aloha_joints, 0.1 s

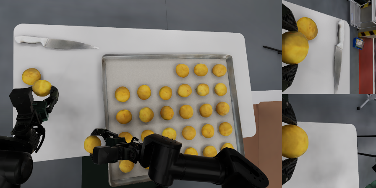R joints -52 -9 79 -94 -36 53 15, 334 225 75, 3 64 -77, 100 -4 0, 69. L joints -14 45 -10 -91 56 44 16, 566 412 73, 71 4 -70, 6 -100 0, 66. Camera 449 196 857, 11 -23 -97, -2 -97 23
[-0.239, 0.777, -0.181, -1.589, 0.977, 0.776, 0.277, 0.70, -0.908, -0.154, 1.383, -1.639, -0.627, 0.925, 0.256, 0.73]

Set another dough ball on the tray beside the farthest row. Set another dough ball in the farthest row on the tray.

[-0.238, 0.777, -0.180, -1.591, 0.977, 0.774, 0.277, 0.67, -0.902, -0.166, 1.369, -1.647, -0.636, 0.932, 0.240, 0.71]
